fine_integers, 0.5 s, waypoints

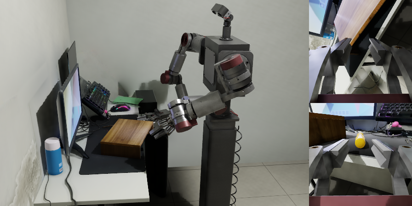R 396 -205 18, 95 29 -6, 29 -96 0, 42. L 347 180 97, 82 -2 -57, -53 -43 -73, 34. Camera 520 1773 856, -10 -93 -34, -99 11 0
39593,-20515,1786,-21264,-3195,-20063,4222,34686,17998,9734,-20438,13152,-10819,3412

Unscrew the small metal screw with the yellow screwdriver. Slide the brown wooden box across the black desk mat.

39591,-20512,1783,-21265,-3196,-20062,4150,33730,13750,7913,-13349,14287,-13694,3450
